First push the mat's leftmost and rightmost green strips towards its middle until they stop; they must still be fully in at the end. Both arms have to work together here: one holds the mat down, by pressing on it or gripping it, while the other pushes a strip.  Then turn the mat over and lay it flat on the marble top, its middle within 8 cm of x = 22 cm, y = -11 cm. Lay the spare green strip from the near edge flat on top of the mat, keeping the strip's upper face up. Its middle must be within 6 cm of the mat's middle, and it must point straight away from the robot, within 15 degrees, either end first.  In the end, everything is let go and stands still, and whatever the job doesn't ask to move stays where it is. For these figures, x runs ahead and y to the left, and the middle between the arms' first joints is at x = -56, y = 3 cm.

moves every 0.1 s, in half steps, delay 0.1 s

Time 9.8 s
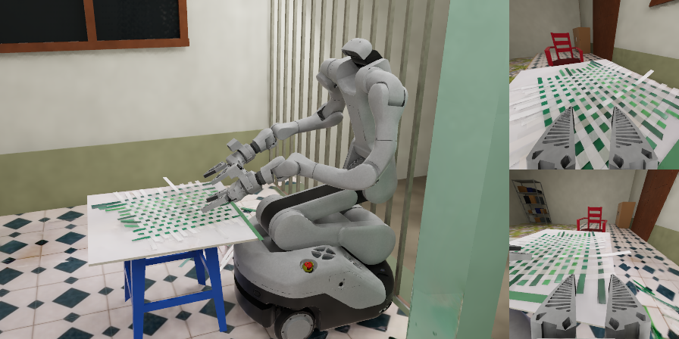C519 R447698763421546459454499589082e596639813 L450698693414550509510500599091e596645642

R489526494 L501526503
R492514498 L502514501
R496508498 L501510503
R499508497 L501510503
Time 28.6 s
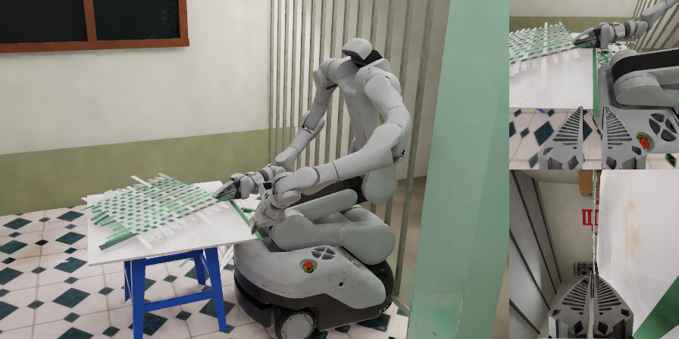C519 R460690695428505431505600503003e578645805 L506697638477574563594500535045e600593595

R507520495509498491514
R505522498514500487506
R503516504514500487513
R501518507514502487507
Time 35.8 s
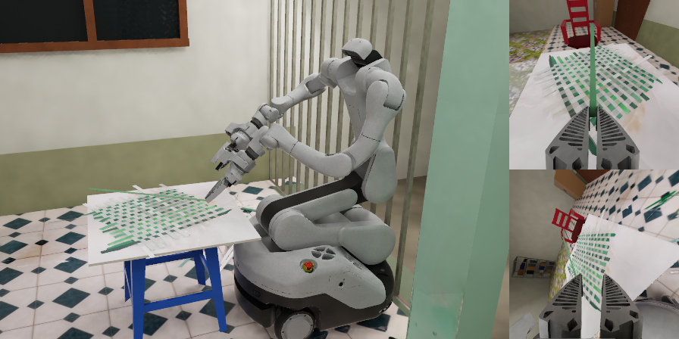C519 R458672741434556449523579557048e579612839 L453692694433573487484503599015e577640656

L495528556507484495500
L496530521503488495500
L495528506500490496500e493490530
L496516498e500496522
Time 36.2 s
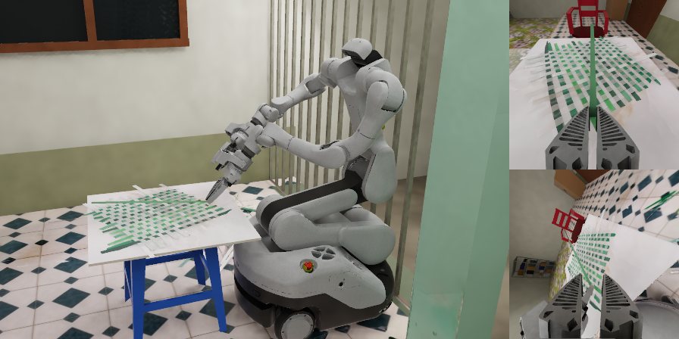C519 R458672741434556449523579557048e579612839 L452698704437576483473500596015e575639673

L502506505
L502502496
L502502492
L502502492
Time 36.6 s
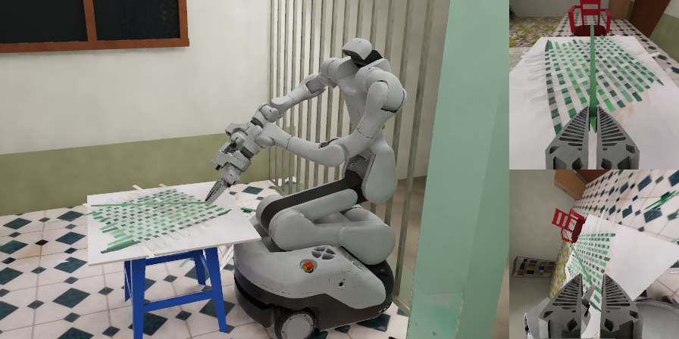C519 R458672741434556449523579557048e579612839 L452699705438576482472499596015e574638676

L501502494
L500502496
hold
hold
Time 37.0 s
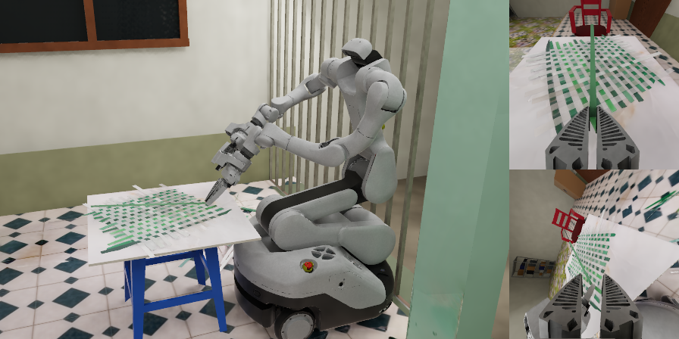C519 R458672741434556449523579557048e579612839 L452699704438576482471500596015e575638676

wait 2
L500500500500500500519
L500500500500500500519
L500500500500500500513
hold
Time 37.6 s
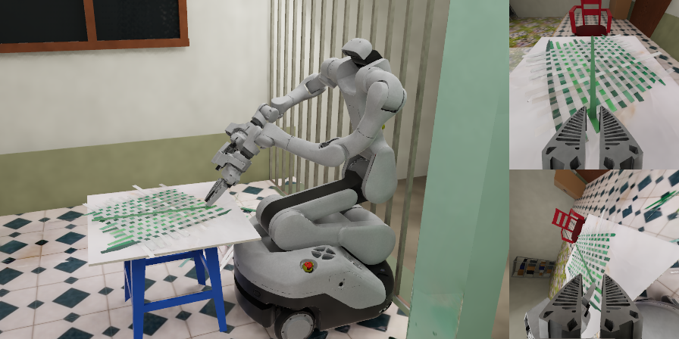C519 R458672741434556449523579557048e579612839 L452699704438576482471500596031e575638676

hold
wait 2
L504482500
L508466502
L513450496501506503500
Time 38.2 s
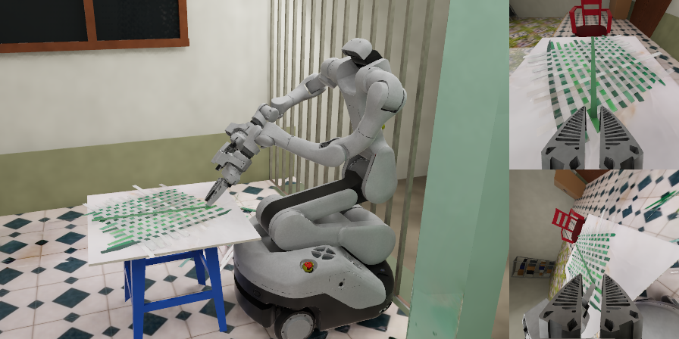C519 R458672741434556449523579557048e579612839 L452698704438576481471500596033e575639675

L520444488500512504500
L532438465498520508510
L541430452497528510510
L548428439496532512514e553532433
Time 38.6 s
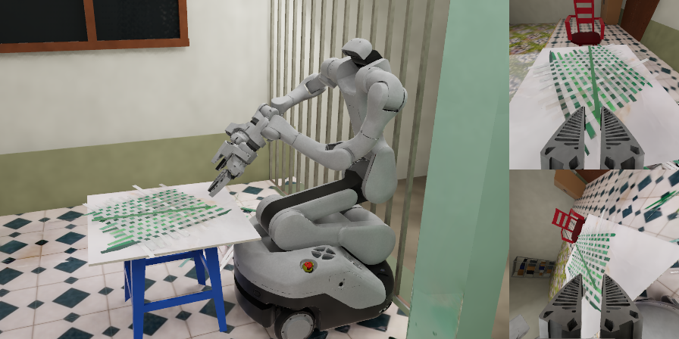C519 R458672741434556449523579557048e579612839 L457685699433574488482499598039e581642672

L549426437498534512510e539512374
L532458465498522508505
L510478464493506505500e503496443
L501490485
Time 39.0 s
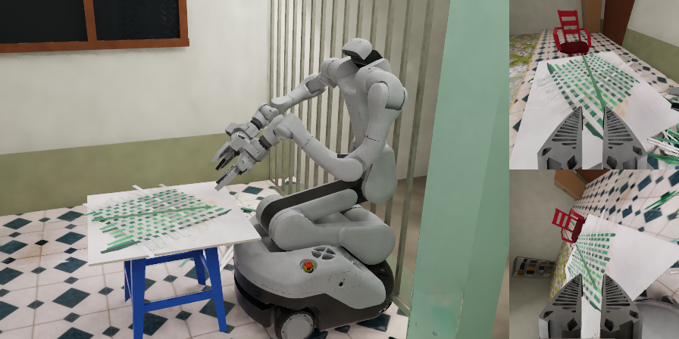C519 R458672741434556449523579557048e579612839 L464675691428569500499499600049e587645656

L497492501
L497494505
L498494508
L498494508
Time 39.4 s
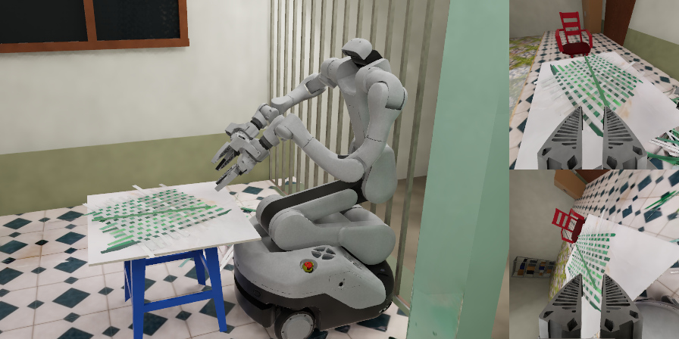C519 R458672741434556449523579557048e579612839 L464675689428569499498500600049e588645654

L498494504
L499496502
hold
hold
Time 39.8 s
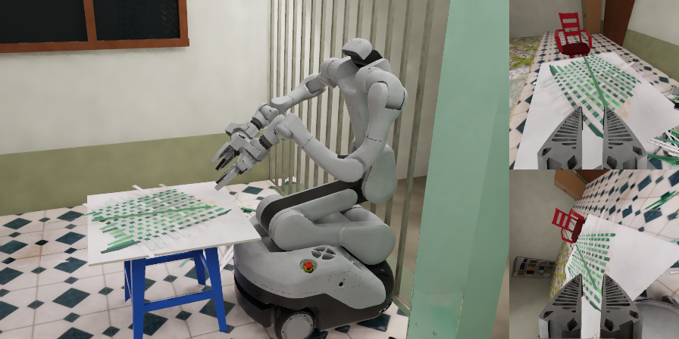C519 R458672741434556449523579557048e579612839 L464674690427569499499500600049e587645654

hold
hold
hold
hold
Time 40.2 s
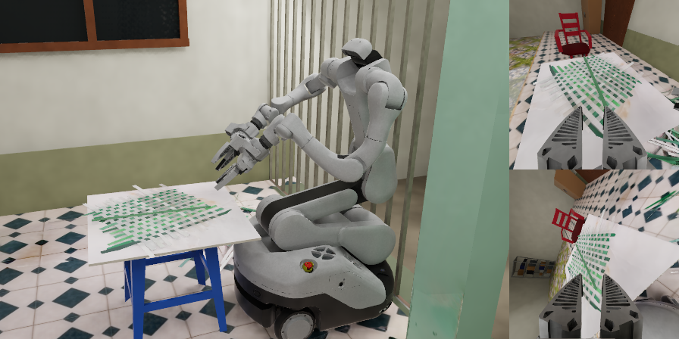C519 R458672741434556449523579557048e579612839 L464674690427569499499500600049e587645654

hold
hold
hold
hold
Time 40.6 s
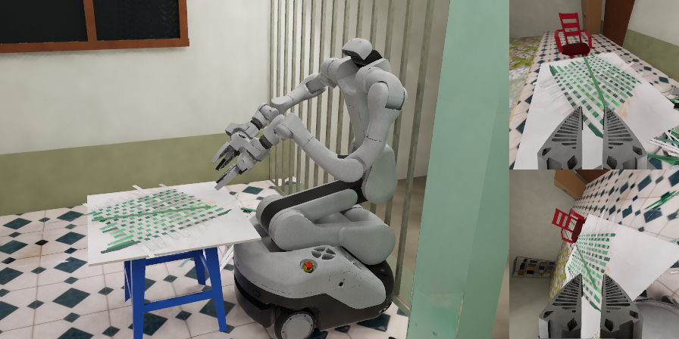C519 R458672741434556449523579557048e579612839 L464674690427569499499500600049e587645654

hold
hold
hold
hold
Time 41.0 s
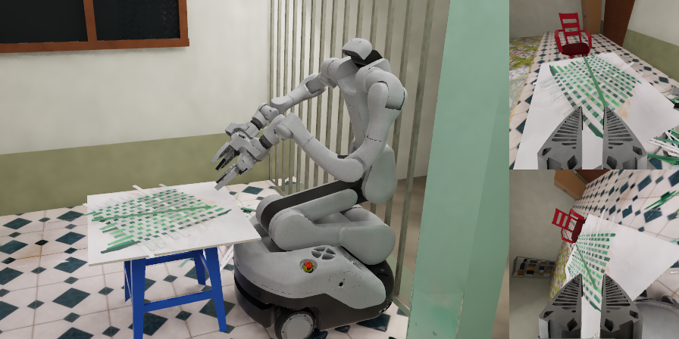C519 R458672741434556449523579557048e579612839 L464674690427569499499500600049e587645654

done
